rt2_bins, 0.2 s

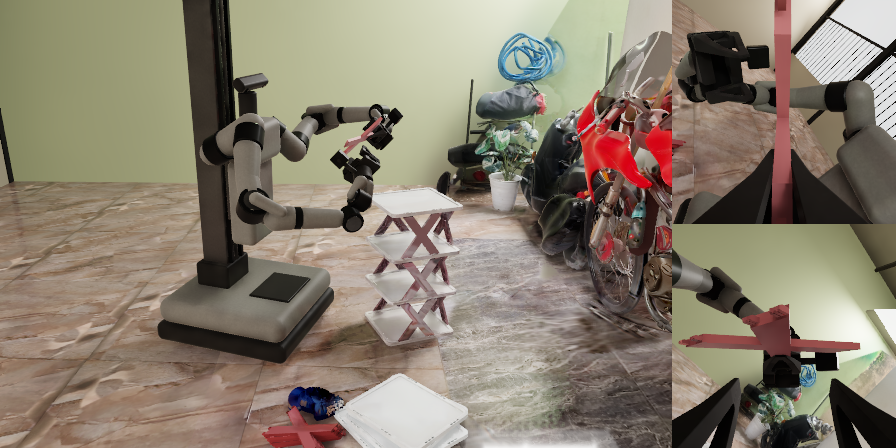R 365 -2 697, -39 83 41, 69 -4 73, 55. L 343 163 719, -15 -99 5, -73 14 67, 8. Camera 908 -1721 1124, -32 88 -34, 94 34 0

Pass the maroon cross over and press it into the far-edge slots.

0 145 116 121 102 127 102 98 153 147 121 162 113 140 255
